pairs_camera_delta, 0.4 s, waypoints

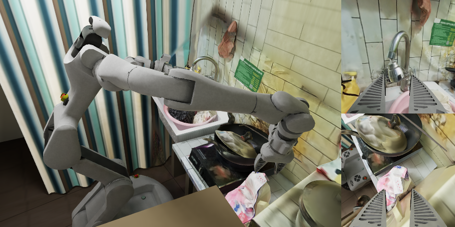R 369 220 947, 3 65 76, 99 7 -10, 65. L 119 -281 1678, 96 15 23, 11 56 -82, 65. Base. Camera 1021, 0 -83 -56

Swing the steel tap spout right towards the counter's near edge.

R: position x=+0 y=+0 z=+0 rotation rx=+0.1 ry=+0.0 rz=+0.0 grip=+2 | L: position x=+27 y=-3 z=+7 rotation rx=+0.4 ry=-0.2 rz=-0.3 grip=-8 | base forward=+0 left=+0 turn_left=+0.0
